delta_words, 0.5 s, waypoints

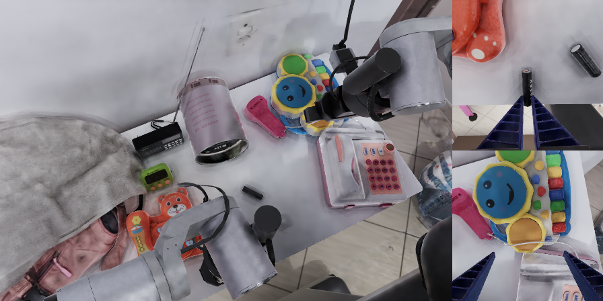R 237 648 341, -10 95 30, 98 3 21, 103. L 19 721 21, 2 100 -4, 90 0 44, 13. Camera 746, 0 93 37, 100 0 0

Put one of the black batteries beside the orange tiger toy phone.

R right 0 tipaway 0 open 1 L down 2 near 2 tipaway 0 open 15
